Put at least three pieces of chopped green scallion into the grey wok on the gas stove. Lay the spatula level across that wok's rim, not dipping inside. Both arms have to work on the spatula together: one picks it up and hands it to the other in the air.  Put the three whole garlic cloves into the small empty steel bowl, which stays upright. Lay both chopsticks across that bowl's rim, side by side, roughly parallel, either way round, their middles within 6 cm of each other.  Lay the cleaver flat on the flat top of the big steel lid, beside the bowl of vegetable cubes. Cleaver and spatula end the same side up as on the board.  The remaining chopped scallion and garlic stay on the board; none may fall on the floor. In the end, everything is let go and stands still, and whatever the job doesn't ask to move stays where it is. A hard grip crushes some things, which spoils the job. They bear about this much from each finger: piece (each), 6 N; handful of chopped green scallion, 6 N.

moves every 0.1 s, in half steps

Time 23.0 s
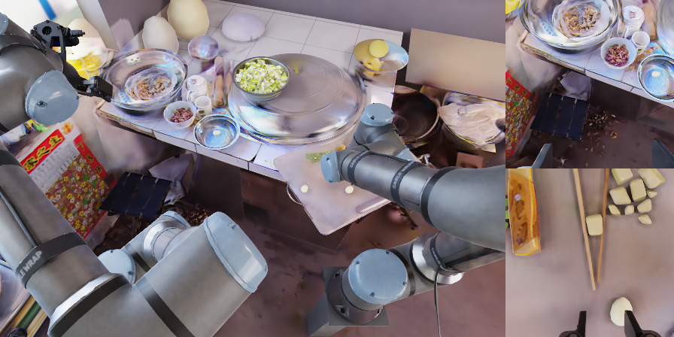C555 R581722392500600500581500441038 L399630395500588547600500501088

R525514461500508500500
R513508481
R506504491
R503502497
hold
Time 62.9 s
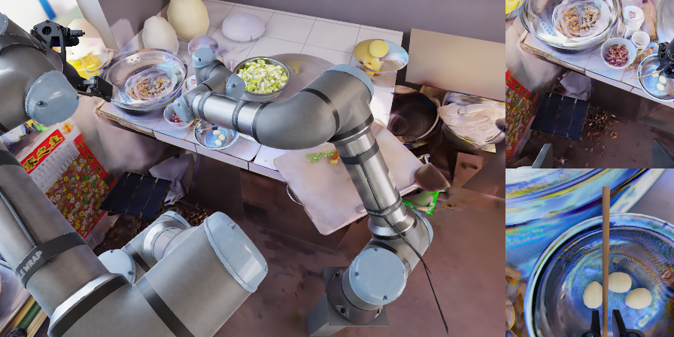C555 R459722455499600500527500404016 L399630395500588547600500501088

hold
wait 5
R499484502
R499474502
R499464502
R499460502
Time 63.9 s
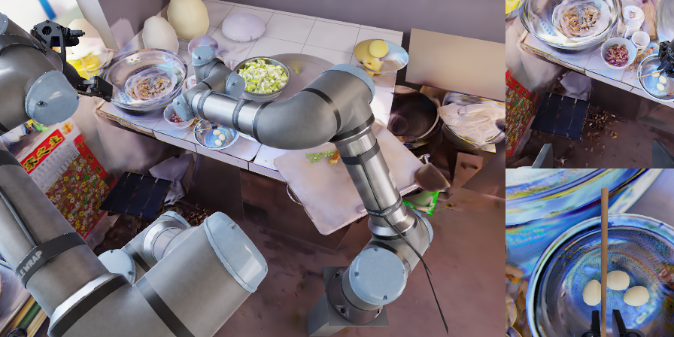C555 R459719455499600500526500404016 L399630395500588547600500501088

R499456502500500500524
R500454500500500500524
R500452500500500500524
R500452500500500500524
R500462500500500500512
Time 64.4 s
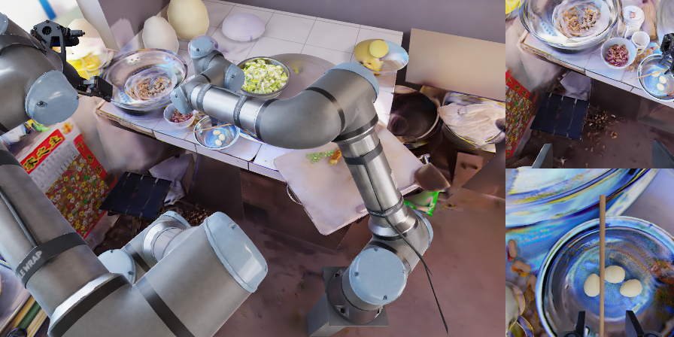C555 R459713455499600500526500404040 L399630395500588547600500501088

R500474500
R499486502
R499492502
hold
hold
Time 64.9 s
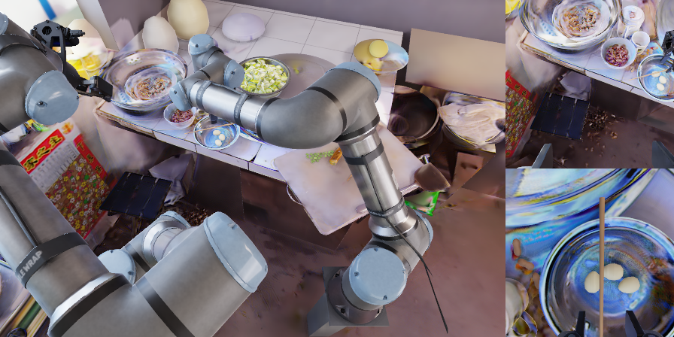C555 R459710455499600500526500404040 L399630395500588547600500501088

hold
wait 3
R508502502
R529502508500496500500
R560500514500492500500
R600498522500486500500
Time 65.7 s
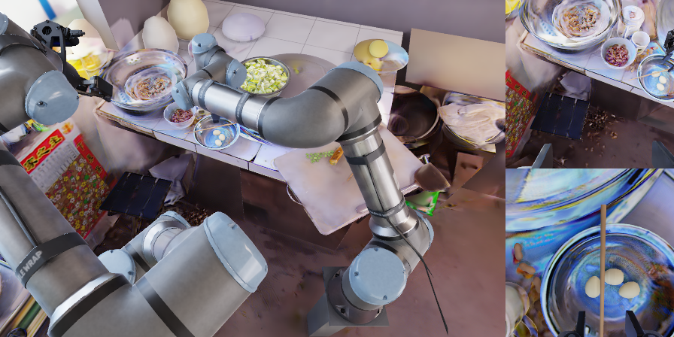C555 R462710456499600500528500404040 L399630395500588547600500501088

R641496529500480500500
R680496531500474500500
R716496528500470500500
R745498521501464498500
R769500509501462498500
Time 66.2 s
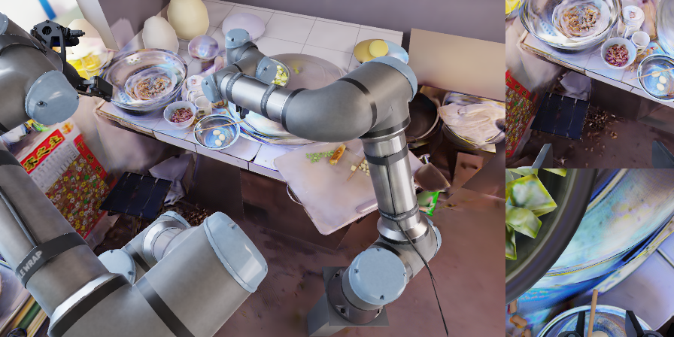C555 R486709460499600500539500408040 L399630395500588547600500501088

R711500502501470498500
R722502489501468498500
R732504475500466500500
R758508457500462500500
R705506461500468500500
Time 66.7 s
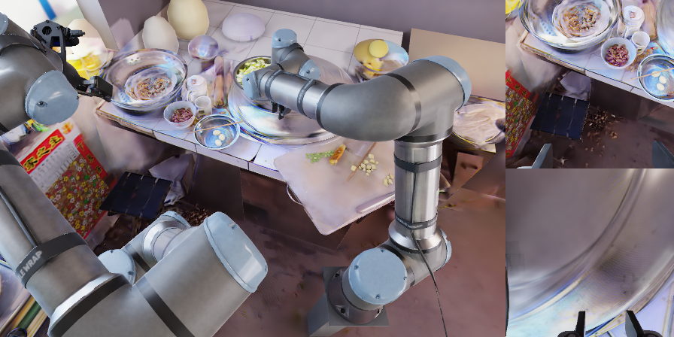C555 R525710459500600500557500418040 L399630395500588547600500501088

R711508446500468500500
R712510432500466500500
R720514418500464500500
R722516404500462500500
R709516398501464498500
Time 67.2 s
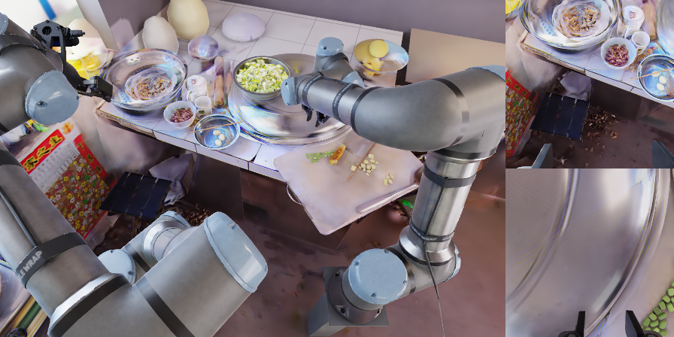C555 R558711449500600500571500429040 L399630395500588547600500501088

R686516398501468498500
R658516405501472498500
R625514419500478500500
R589512439500484500500
R556508459500490500500
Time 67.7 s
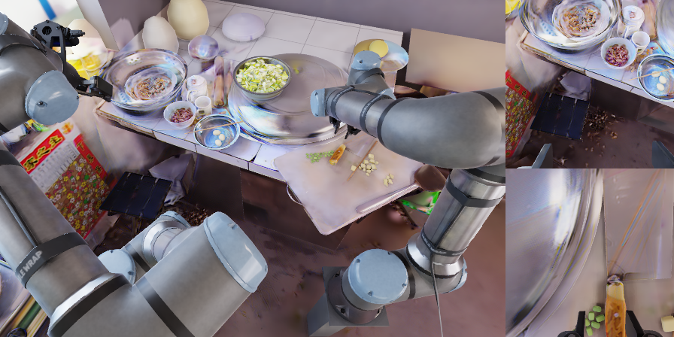C555 R581713436500600500580500440040 L399630395500588547600500501088

R531506475500494500500
R514502487
R506502493
R503502497
hold
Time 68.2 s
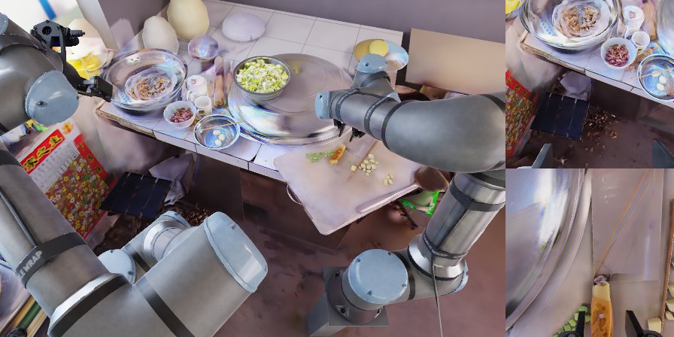C555 R583713434500600500581500441040 L399630395500588547600500501088

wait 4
R499510502
R501522502500498500500
R501526504
R501538504
R503542505500496500500
R501538504
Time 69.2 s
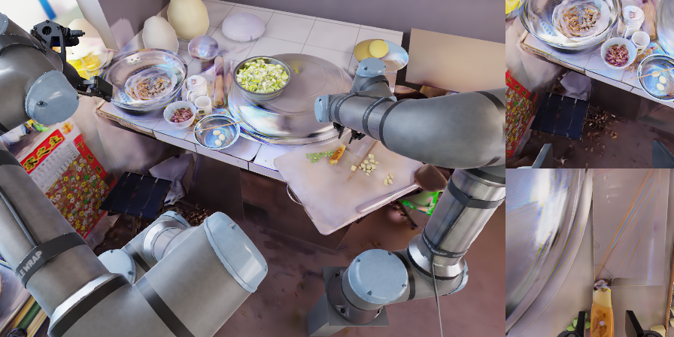C555 R584717434500600500581500442040 L399630395500588547600500501088

R503542505
R503544505
R503540503498498499500
R503542505498496499500
R503544505
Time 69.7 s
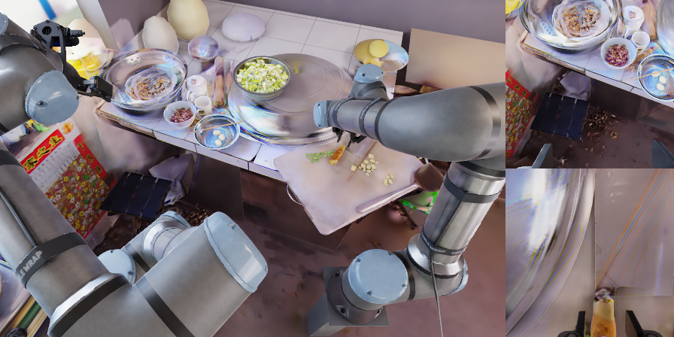C555 R584723435500600500582500443040 L399630395500588547600500501088

R501538504
R501536502
R502534501
R500532500
R500532500
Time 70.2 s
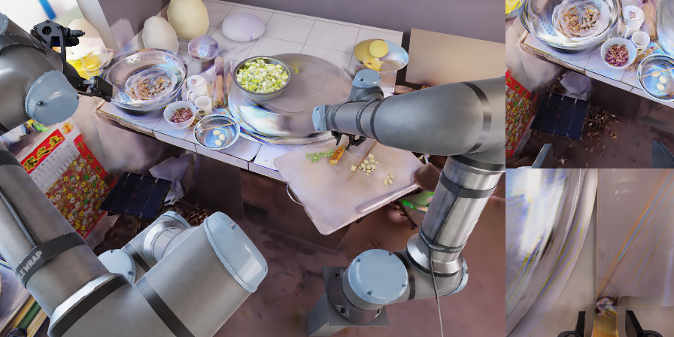C555 R584728436500600500583500444040 L399630395500588547600500501088

R500526500
R500518500
R500512500500500500460
R501508498500500500460
R501506498500500500460
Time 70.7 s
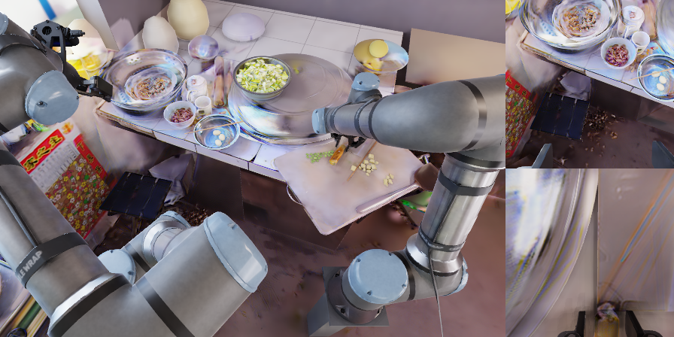C555 R584730436500600500583500444033 L399630395500588547600500501088

R501504498
R500504500500500500473
R501502498500500500476
R501502498500500500476
R501502498498500499476
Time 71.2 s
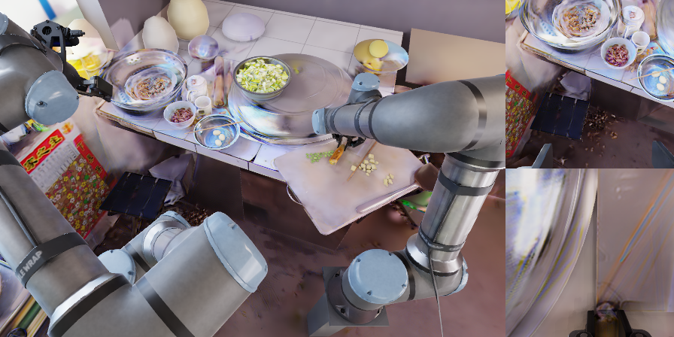C555 R584731436500600501583500444024 L399630395500588547600500501088

hold
hold
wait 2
R501490498
R501478498
R501468498
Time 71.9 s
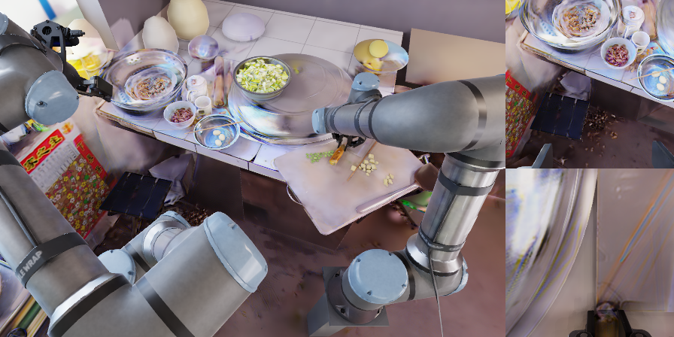C555 R584730435500600499583499444024 L399630395500588547600500501088

R499456502
R499450504
R499448504
R499446502
R499448502
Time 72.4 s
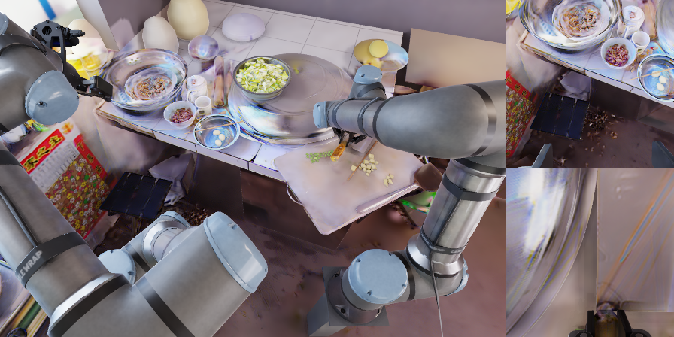C555 R584724435500600499583499444024 L399630395500588547600500501088

R499446502
R499446502
R499446502
R499446502
R499458502
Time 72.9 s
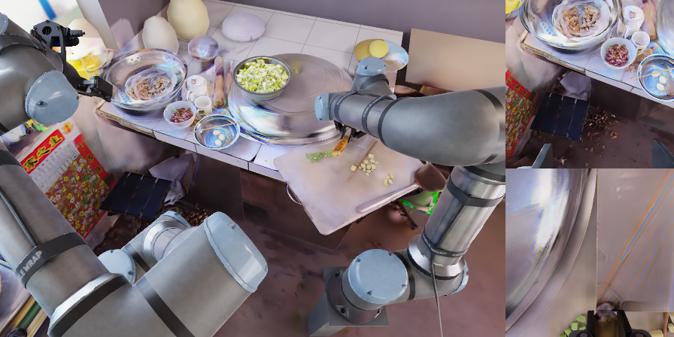C555 R585717435500600499583499444024 L399630395500588547600500501088

R499470502
R499480502
R499488502
R499492502
R499496502
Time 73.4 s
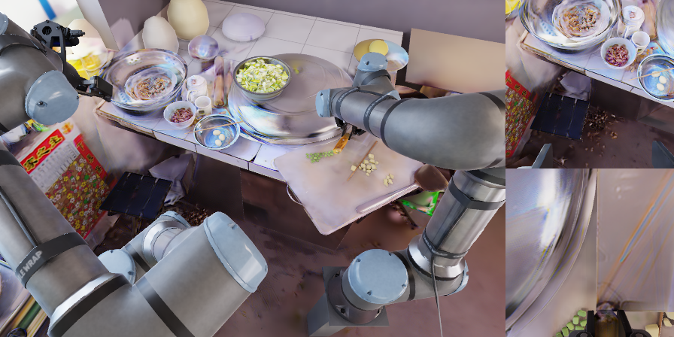C555 R584713435500600499583499444024 L399630395500588547600500501088

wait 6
R498504499
R498504499
R501504498
hold
hold
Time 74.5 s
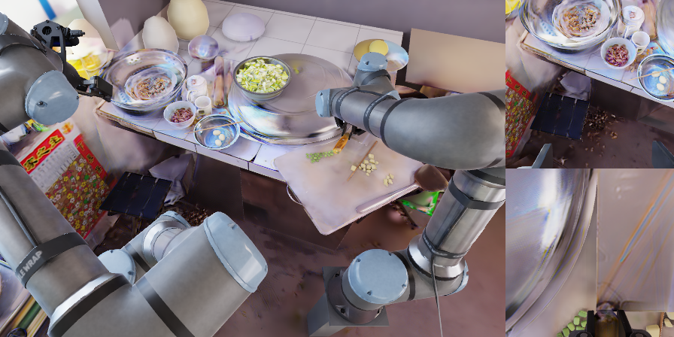C555 R584713436500600500583499444024 L399630395500588547600500501088

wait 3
R497496512502496501490
R488492538502486501490
R473484580500472500490
R456476627500454500490
R439472668500438500490
R422470699500424500490
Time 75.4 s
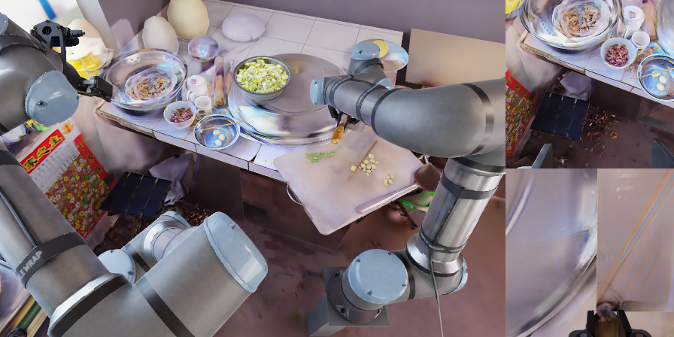C555 R580711449500600500591500459024 L399630395500588547600500501088

R411472718500412500490
R401478724500406500490
R399484717500406500490
R400492699500410500490
R409498672500418500490
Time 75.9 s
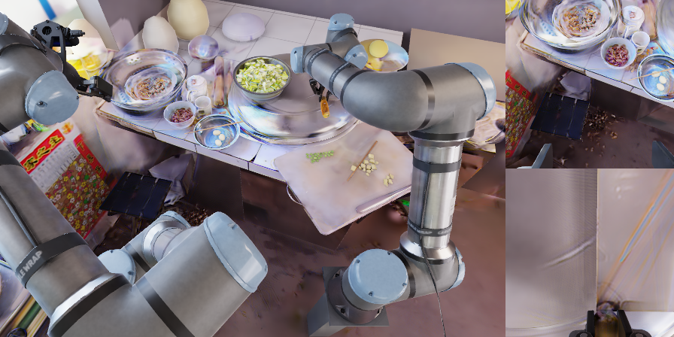C555 R566708481500600500600500505024 L399630395500588547600500501088

R421502641500430500490
R440504602500446500490
R460502564500464500490
R476502537500480500490
R487500519500490500490
